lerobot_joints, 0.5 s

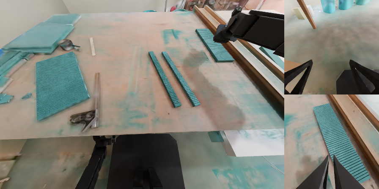R joints -81 45 90 -65 -92 -40 39, 764 -429 75, 62 -24 -75, -35 -94 1, 11. L joints -28 -8 3 71 1 1 15, 303 298 -350, 84 8 -53, 0 -99 -15, 100. Torso joints 120. Base. Camera 220 25 362, 50 0 -87, 0 -100 0
{"right_j1.pos": -81.1, "right_j2.pos": 45.2, "right_j3.pos": 89.5, "right_j4.pos": -64.8, "right_j5.pos": -92.4, "right_j6.pos": -39.6, "right_j7.pos": 38.8, "right_grip.pos": 11, "left_j1.pos": -28.0, "left_j2.pos": -8.1, "left_j3.pos": 3.4, "left_j4.pos": 70.6, "left_j5.pos": 0.6, "left_j6.pos": 0.7, "left_j7.pos": 14.7, "left_grip.pos": 100, "t1.pos": 120.0, "forward.pos": 0.0, "left.pos": 0.0, "turn_left.pos": 0.0}

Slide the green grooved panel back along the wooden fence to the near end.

{"right_j1.pos": -79.6, "right_j2.pos": 42.6, "right_j3.pos": 88.0, "right_j4.pos": -55.7, "right_j5.pos": -92.1, "right_j6.pos": -36.5, "right_j7.pos": 33.9, "right_grip.pos": 2, "left_j1.pos": -28.0, "left_j2.pos": -8.1, "left_j3.pos": 3.4, "left_j4.pos": 70.6, "left_j5.pos": 0.6, "left_j6.pos": 0.7, "left_j7.pos": 14.7, "left_grip.pos": 99, "t1.pos": 120.0, "forward.pos": 0.0, "left.pos": 0.0, "turn_left.pos": 0.0}
